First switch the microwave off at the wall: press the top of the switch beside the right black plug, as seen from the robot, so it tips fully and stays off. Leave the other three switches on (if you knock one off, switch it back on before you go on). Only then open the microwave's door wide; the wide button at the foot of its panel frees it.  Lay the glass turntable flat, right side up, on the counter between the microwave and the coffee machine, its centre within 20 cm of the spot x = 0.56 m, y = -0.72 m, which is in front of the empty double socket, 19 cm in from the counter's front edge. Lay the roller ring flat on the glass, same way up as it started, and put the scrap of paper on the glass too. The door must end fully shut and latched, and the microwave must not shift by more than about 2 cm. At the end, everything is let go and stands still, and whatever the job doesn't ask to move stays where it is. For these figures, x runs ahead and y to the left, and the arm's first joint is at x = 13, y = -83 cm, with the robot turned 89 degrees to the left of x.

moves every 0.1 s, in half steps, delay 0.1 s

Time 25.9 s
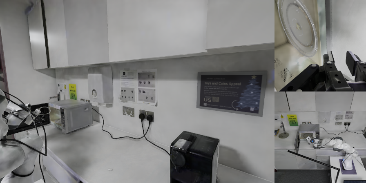C507 R275607564524563574455575451026e303533415

R531560619498500467500
R525564623495498470500
R512554608494496476500
R497542589495496481500
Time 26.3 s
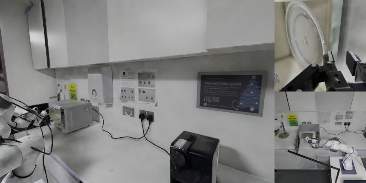C507 R286617578537559571465580452026e301545427

R480524557497494486500
R466510532499492491500
R460502514500490496500
R463500507499492497500
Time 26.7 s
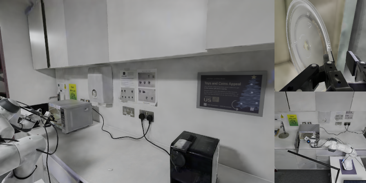C507 R289621587542557571469582452026e303553436

R468500505497492497500
R471502504497492497500
R475504503498494499500
R486506503
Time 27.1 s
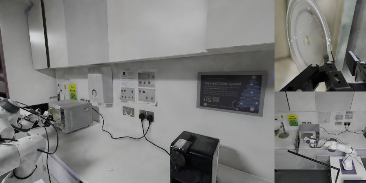C507 R286620587541557571472582451026e302554436

R494506504
R499504502
hold
hold
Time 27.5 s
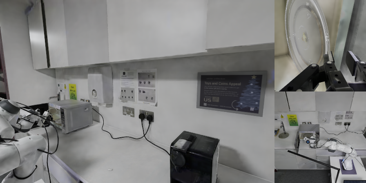C507 R284621588540557572472582450026e302555437

hold
hold
R503500510
R507502520
R512502530
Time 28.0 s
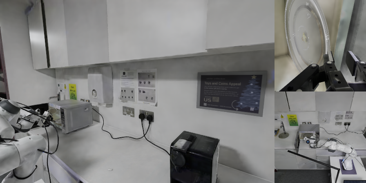C507 R284621588540557571472582450026e303555437

R517502539
R515502538
R513502533
R511500528
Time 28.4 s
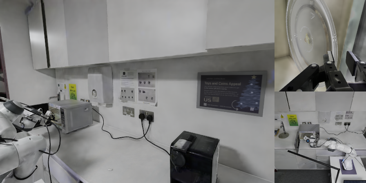C507 R287621593539558571471582450026e305556441

R508500524
R506500522
R507500520
R507502516
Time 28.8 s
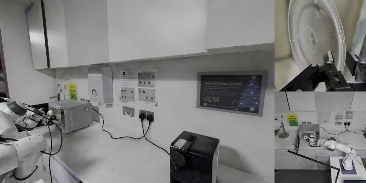C507 R288621596539558572471582450026e307558444

R506504511
R503502508
R504502506
R506502507
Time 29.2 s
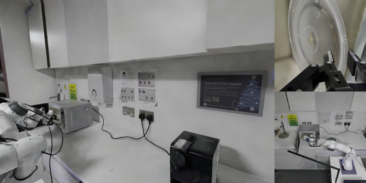C507 R288621597539558571471581450026e308559445

R506502507
R506502507
R506502507
R506502507
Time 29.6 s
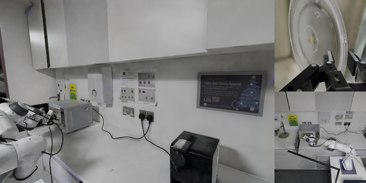C507 R288621597540558571472582450026e308559445

R507502505
R507502505
R507502505
R507502505
R507502505509502495500
R505500504514502491500
R506498502528502483500
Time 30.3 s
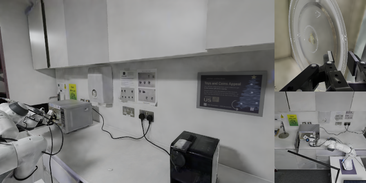C507 R288621597540557572472582450026e307560445

R506498500538502479500
R507498503540500479500
R511498504539500483500
R517500511528500489500
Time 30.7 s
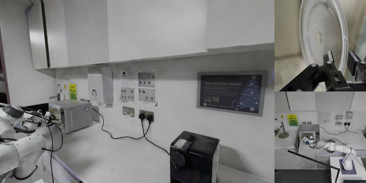C507 R288620598545543578481590461027e303565442

R523502518521500495500
R527504524515498500500
R531504529513498501500
R533504532511500500500
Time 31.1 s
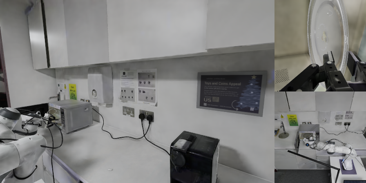C507 R288620599547535581484594469026e301569441

R529506531509500499500
R519506523508500501500
R509502514508498501500
R495496507507498503500
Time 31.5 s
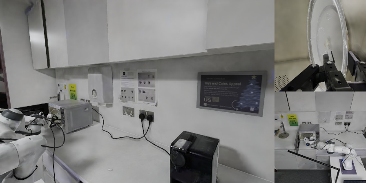C507 R293621603548533581486594470026e303572444

R491496501506498502500
R492496499506498502474
R494496500506498502474
R494496500506498502477
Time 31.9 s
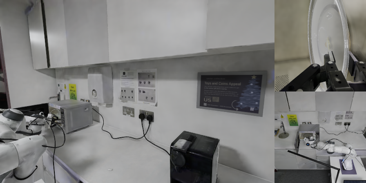C507 R293622603548532582486595471014e304573445

R496488500506498502486
R498484499504500501492
R498484499502500501492
R501484498502500501492
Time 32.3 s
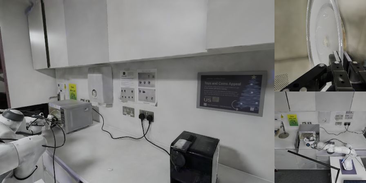C507 R292622603547532582485595472009e303573445

R501484498
R501484498
R503484497
R503484497
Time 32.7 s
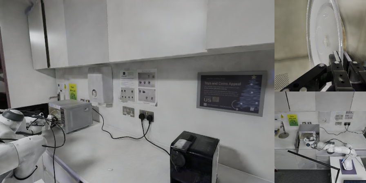C507 R292622603546532583484595473009e303573444

R499470491504502495492
R492456486509502495492
R485442477514500492492
R481434471517502489491
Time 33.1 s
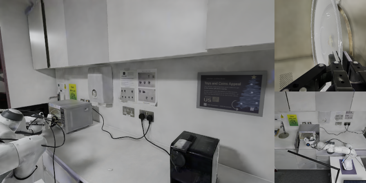C507 R292619603547529584486596475010e303572443

R483436467517502489490
R485442468514502491490
R492458477509502493490
R500476485506504496490
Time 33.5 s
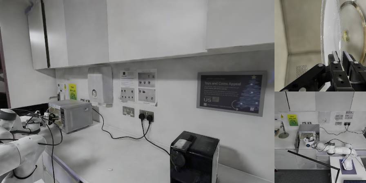C507 R289610600547520586490598483012e299570438

R506490491
R506494496
R503496497
R500494496
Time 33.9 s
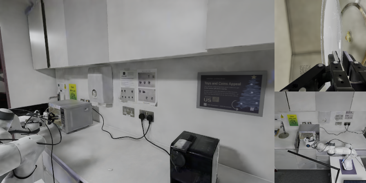C507 R289608599548518586491598484012e298570437

R499494497
R499494497
R499496497
R498496499
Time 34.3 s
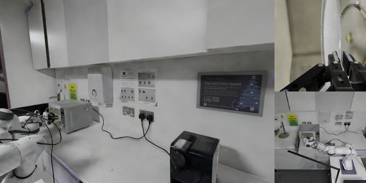C507 R289608599548518586491598485012e297570437

hold
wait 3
R487500489
R476500473
R453500439
